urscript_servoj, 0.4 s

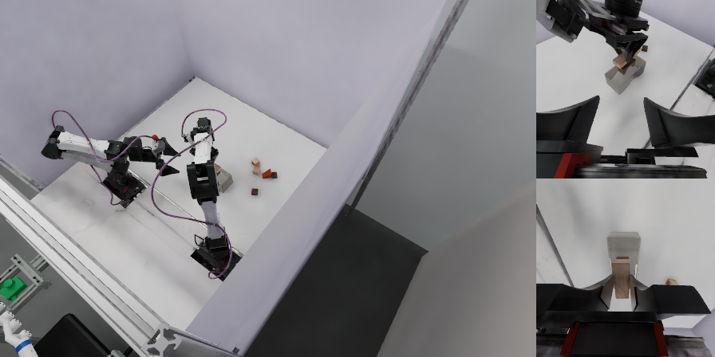R joints 45 111 96 -61 -14 -44, 272 -13 130, -1 33 -94, 100 2 0, 30. L joints -55 36 14 6 -7 -2, 180 89 156, 65 -71 -26, -73 -68 1, 90. Camera -210 -711 1301, 42 31 -85, 59 -81 0
servoj([0.7803, 1.9339, 1.6671, -1.0678, -0.2386, -0.7741]) # right
rq_move(171) # right
servoj([-0.9576, 0.6295, 0.2505, 0.1113, -0.1224, -0.0422]) # left
rq_move(3) # left

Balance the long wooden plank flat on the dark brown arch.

servoj([0.7772, 1.9453, 1.6521, -1.0495, -0.2384, -0.7680]) # right
rq_move(188) # right
rq_move(0) # left
